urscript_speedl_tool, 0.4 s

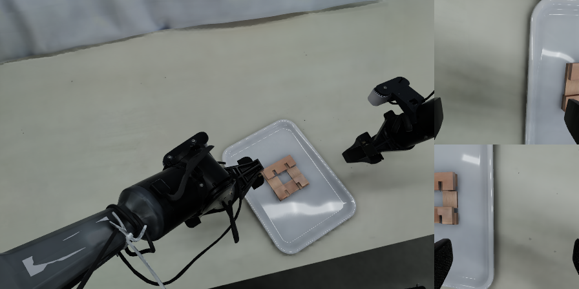R 297 556 260, -35 94 7, 83 27 49, 99. L 10 555 162, 14 97 19, 85 -22 48, 99. Camera 653, 0 90 43, 100 0 0

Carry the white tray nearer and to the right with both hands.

speedl(in_tool([0.001, -0.001, 0.000, 0.00, 0.00, 0.00]), a=5) # right
rq_move(0) # right
speedl(in_tool([0.000, 0.000, 0.000, -0.01, 0.00, 0.00]), a=5) # left
rq_move(0) # left
